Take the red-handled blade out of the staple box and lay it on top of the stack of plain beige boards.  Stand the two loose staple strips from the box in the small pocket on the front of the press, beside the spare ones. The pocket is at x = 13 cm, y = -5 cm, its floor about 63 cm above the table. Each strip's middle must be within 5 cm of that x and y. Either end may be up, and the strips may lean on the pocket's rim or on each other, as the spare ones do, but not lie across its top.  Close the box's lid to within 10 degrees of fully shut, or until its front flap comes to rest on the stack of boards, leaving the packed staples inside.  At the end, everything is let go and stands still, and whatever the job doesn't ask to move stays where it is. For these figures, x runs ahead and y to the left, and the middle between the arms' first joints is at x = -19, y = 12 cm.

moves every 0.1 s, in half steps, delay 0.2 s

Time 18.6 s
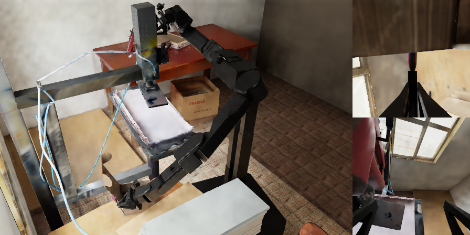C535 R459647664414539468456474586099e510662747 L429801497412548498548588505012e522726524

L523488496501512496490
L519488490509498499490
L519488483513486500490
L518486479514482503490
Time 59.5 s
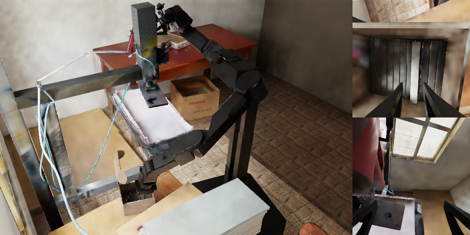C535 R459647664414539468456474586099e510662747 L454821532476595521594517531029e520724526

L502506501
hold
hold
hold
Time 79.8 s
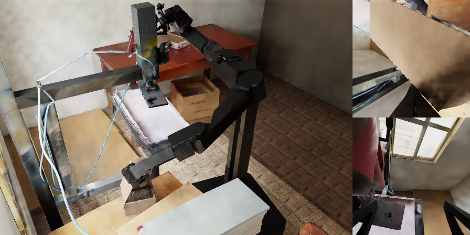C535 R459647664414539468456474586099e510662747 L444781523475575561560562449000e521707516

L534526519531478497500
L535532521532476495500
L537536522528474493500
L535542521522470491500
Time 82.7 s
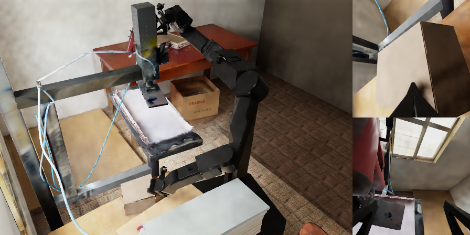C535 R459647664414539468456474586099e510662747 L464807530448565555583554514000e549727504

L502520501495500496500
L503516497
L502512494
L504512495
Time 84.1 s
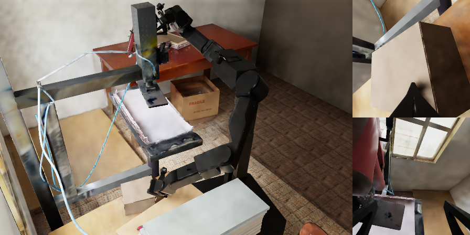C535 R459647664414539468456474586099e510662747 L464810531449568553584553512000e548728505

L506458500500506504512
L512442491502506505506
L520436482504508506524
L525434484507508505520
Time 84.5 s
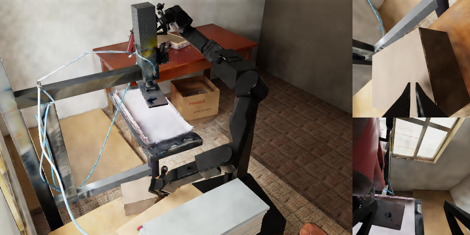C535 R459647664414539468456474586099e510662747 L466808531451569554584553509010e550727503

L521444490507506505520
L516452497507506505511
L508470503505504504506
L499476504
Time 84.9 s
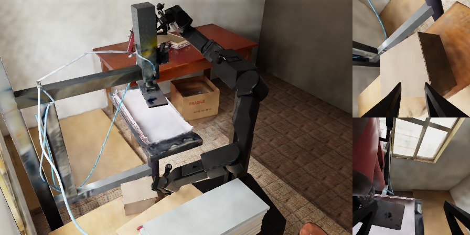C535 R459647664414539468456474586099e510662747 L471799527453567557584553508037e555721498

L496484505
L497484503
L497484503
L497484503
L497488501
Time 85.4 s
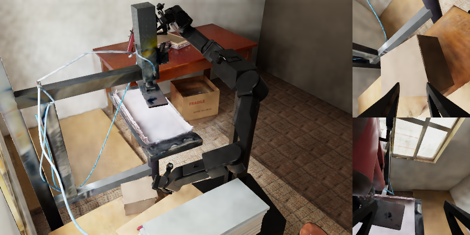C535 R459647664414539468456474586099e510662747 L472798528453566559584554507039e556720497

L499492497
L499494497
L498496499
L497496501
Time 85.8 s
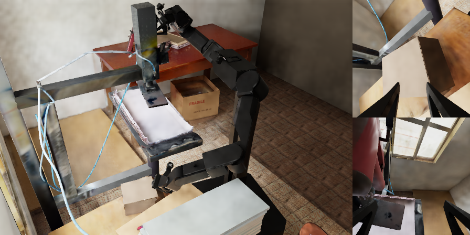C535 R459647664414539468456474586099e510662747 L472797528453565559584554507039e557720497

hold
hold
hold
hold
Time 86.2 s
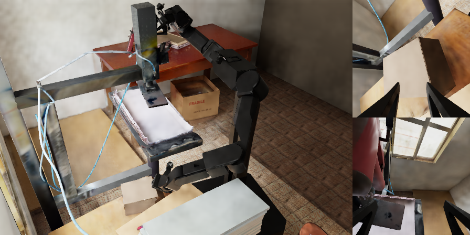C535 R459647664414539468456474586099e510662747 L471796528452565559584555507039e557720497

hold
hold
hold
hold
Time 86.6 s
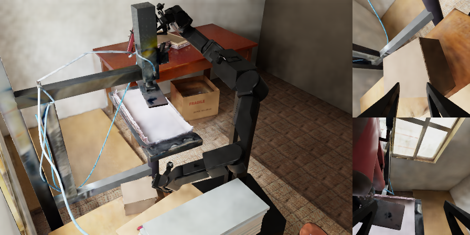C535 R459647664414539468456474586099e510662747 L471796528452565559583555507039e557720497

hold
hold
hold
hold
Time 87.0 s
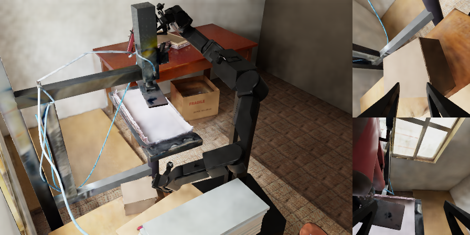C535 R459647664414539468456474586099e510662747 L471796528452565559583555507039e557720497

hold
hold
hold
hold
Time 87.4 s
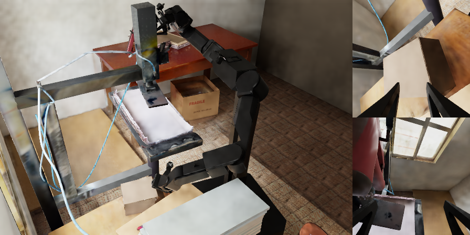C535 R459647664414539468456474586099e510662747 L471796528452565559583555507039e557720497

done
